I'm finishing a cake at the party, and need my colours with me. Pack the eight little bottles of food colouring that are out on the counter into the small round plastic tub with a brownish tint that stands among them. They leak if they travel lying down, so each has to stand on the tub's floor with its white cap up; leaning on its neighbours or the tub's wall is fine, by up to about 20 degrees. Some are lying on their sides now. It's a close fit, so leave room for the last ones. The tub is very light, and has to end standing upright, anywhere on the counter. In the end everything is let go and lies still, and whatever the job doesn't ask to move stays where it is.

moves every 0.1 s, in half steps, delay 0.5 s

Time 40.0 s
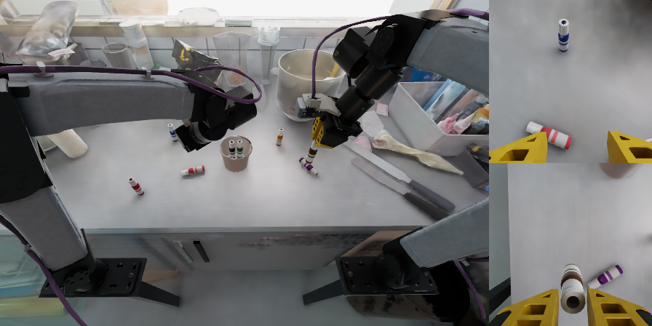C552 R538586334461592497499503600015 L459597348459571556575492565038

R391514573509530500490 L414542424473458471500
R426518558509526500490 L452536443478468477500
R448512552512524501490 L475528459484476481500
R472500543514518502490 L494510474493488486500
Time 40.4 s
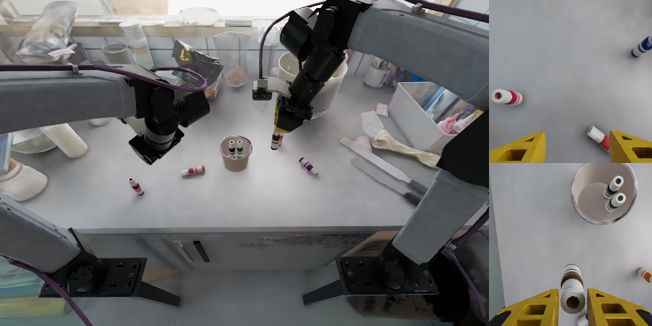C552 R515583343462592498507505600015 L436599336457583536555493583039

R481486538516514506490 L499502480497492490500
R483480537519510506490 L499496485502494495500
R483480537519506506490 L498494487503496496500
R482480536519506506490 L497494488
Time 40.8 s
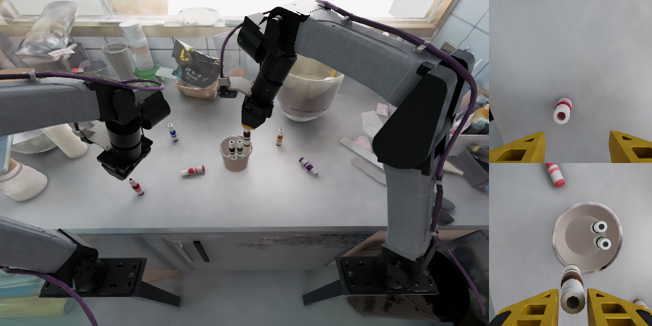C552 R499589349464593499516507598015 L421606327461591514534500594039

R482478536519504506490 L497492488
R483482533517504507490 L497492490
R485488525512502507490 L498492492
R490498516506502504490 L498496492
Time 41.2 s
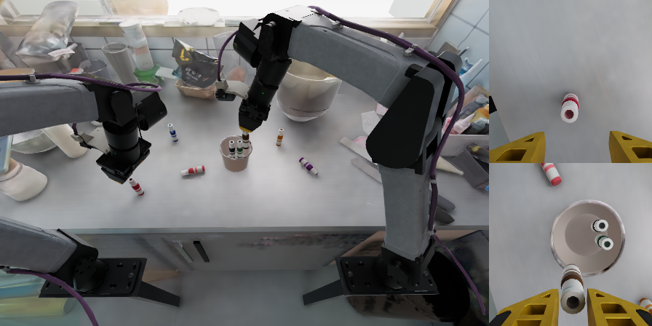C552 R498591350466594499521508597015 L421608326464593511532501595039

R495500507 L497500495
L497500495
L497500495
L497500495
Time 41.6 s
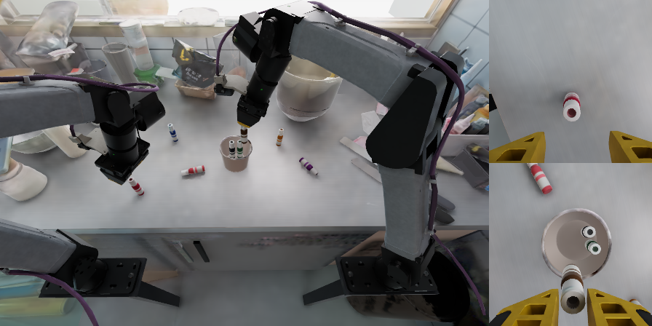C552 R497588353464593505522503597015 L421607325465593512530499595039

L497500495
L498500496
hold
hold
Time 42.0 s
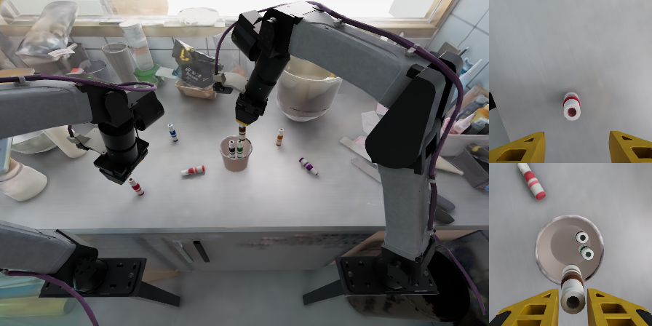C552 R496588354463593508523501597015 L421607325466593512530498595039

hold
hold
hold
R499512498502500499490 L496522502
R498526496 L493544504
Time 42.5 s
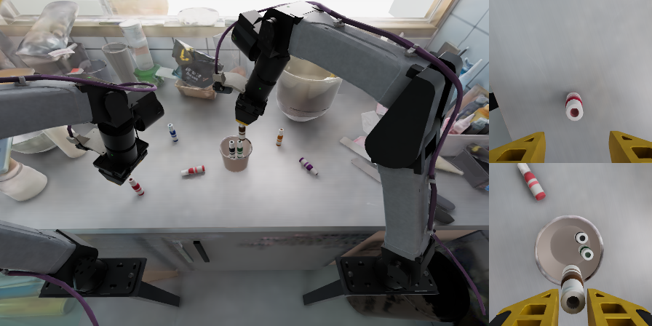C552 R496588354463593508523501597015 L421607325465593511530499595039

R498536496 L490554507
R503536496504500500490 L494552521505502497500
R503520501506500504490 L501540529509502496500
R504508503509500505490 L503532530509502496500
R502484504510500506490 L506522526507502496500
R503474501510500506490 L504518522
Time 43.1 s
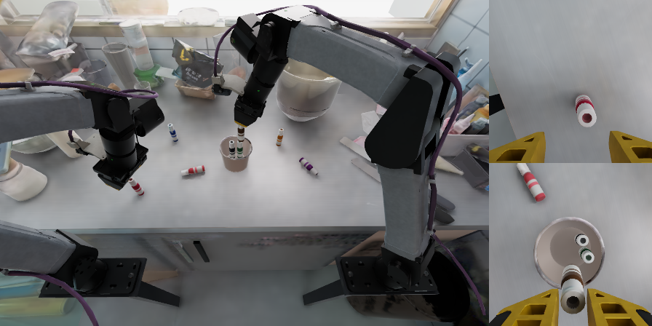C552 R495591354464593507523501597015 L419611322464593508530503595039

R506470499509500505490 L503516516
R507470496509500505490 L502516513
R509470496506500504490 L501516511
R511472495506500504490 L501516511
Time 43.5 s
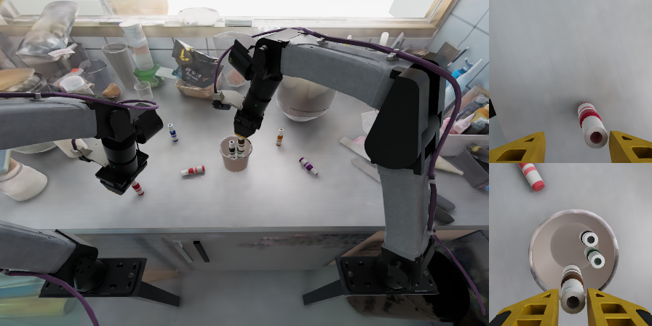C552 R495600354466594505523503597015 L418615323464593510529501596039

R508472494506500504490 L501516506
R507480496 L498514501
R503490501 L496512493494500501500
L496512491492500502500
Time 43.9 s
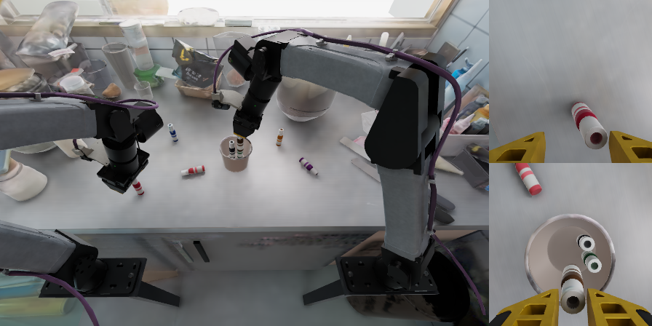C552 R495600355465593506523502597015 L419615324465593512530499595039

R501510502 L495510489492500502500
R501510502 L497510488492500502500
R500510500 L496510487490502503500
R500508500 L495510485490500503500
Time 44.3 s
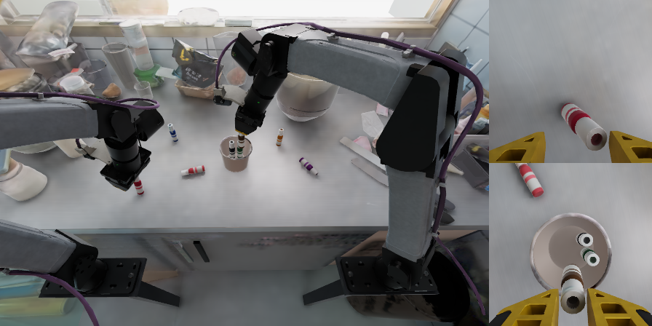C552 R496595354463592509523499597015 L419616326466593514530496595039

R501506502 L495510485490500503500
R500506500 L495508485490500503500
R500506500 L495508485490500503500
R500506500 L495508485490500503500
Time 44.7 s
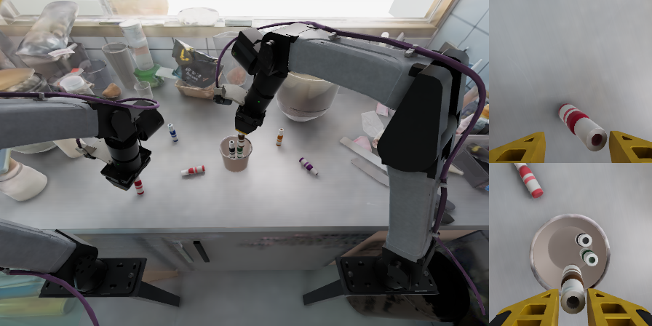C552 R496595354463592510523499597015 L419616327466593515530496595039

R500506500 L495508485490500503500
R500504500 L495508485490500503500
R500504500 L495508485490500503500
R500504500 L495508485490500503500
R500504500 L495508485490500503500
R500504500 L495508485490500503500
R500504500 L495508485490500503500
R499514503 L495508485490500503500
R497522504501500502490 L495508485490500503500
R500542509 L495508485490500503500
R503552514 L495508485490500503500
R501552520 L495508485490500503500
R499552525504500505490 L495508485490500503500
R501548529504500505490 L495508485490500503500
R501548529 L495508485490500503500
